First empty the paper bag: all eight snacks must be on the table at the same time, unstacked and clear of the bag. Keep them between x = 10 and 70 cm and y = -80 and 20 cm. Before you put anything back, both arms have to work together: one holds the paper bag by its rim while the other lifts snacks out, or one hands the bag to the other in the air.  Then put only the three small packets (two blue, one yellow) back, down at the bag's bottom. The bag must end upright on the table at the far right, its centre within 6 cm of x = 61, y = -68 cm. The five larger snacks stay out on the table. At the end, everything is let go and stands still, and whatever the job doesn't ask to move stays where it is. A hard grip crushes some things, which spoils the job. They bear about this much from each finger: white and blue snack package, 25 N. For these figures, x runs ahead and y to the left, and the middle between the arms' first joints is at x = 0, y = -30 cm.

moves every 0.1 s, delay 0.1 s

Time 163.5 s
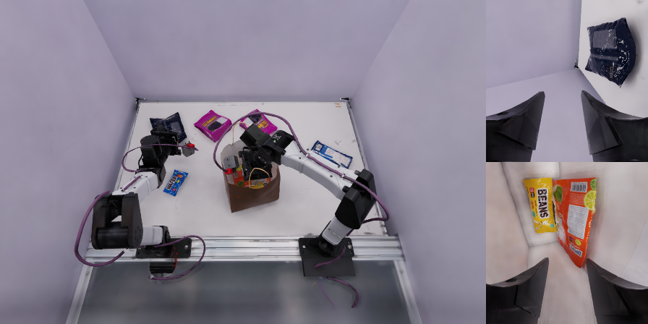C560 R512700357472594518478476594055 L420696399510534594497594466055

R505504521516508499500
R505501519515507499500
R507504515513507499500
R507504512511507498500
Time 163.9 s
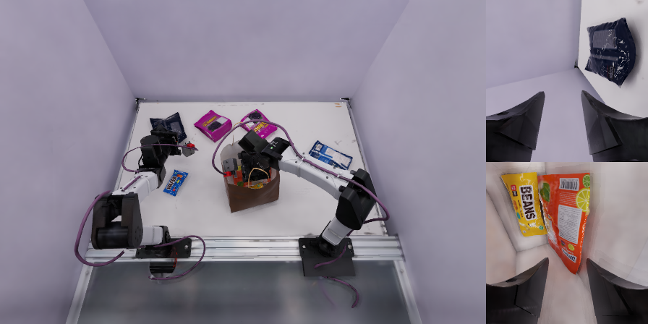C560 R512704361474593527480467592055 L420697399510534594497594466055

R507502512510507499500
R507501511510506499500
R508503510510506498500
R508504509509506498500
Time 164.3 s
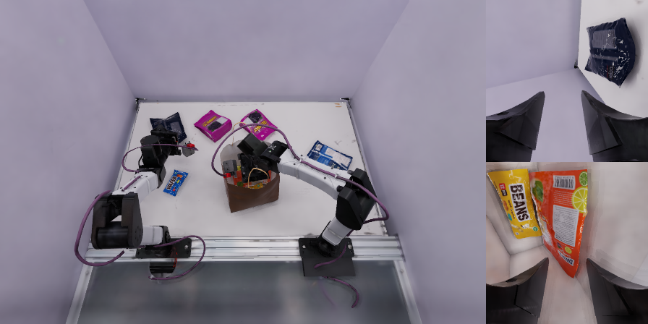C560 R512707362476592532480463591055 L420697399510534594497594466055

R508501508508506498500
R507499508507506499500
R507498506506505499500
R507498505505505499500
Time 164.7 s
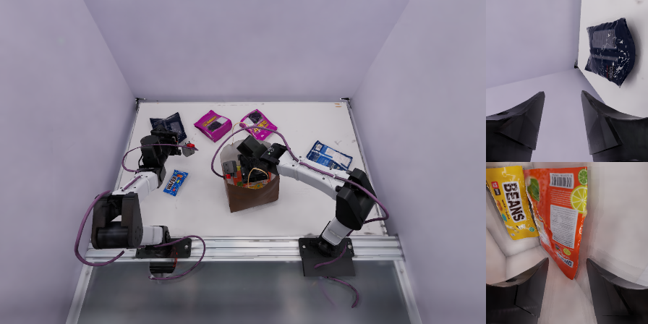C560 R512708363477591535481460590055 L420697399510534594497594466055

R508499504505505499500
R508499504504505499500
R507498503504504499500
R505495503503503500500
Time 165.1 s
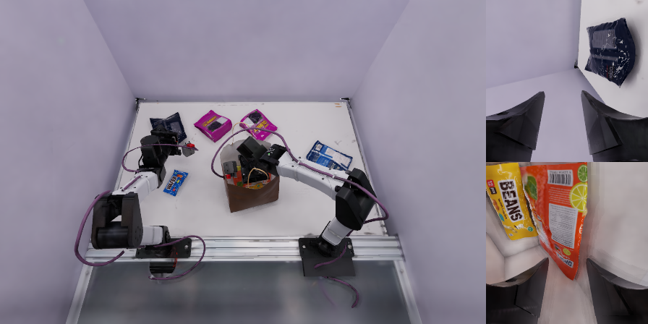C560 R513709364479590537482459589055 L420697399510534594497594466055

R503494502503502501500
R502495502
R501496502
R500497502
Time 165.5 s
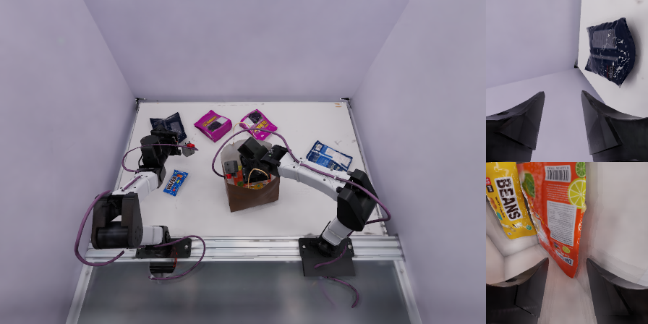C560 R514708364479590539484457589055 L420697399510534594497594466055

R499499502
R499499502
R499499502
R499499502
R499499502
R499499502
R499499502
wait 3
R499506501
R500511501
R500514501
